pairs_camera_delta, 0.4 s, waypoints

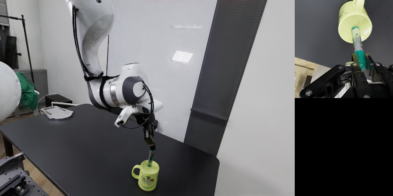R 23 202 609, 23 94 26, 7 -28 96, 17. Camera 573, 13 -95 -29

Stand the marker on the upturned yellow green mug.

position x=+1 y=-1 z=+1 rotation rx=-0.1 ry=+0.0 rz=-0.1 grip=+29
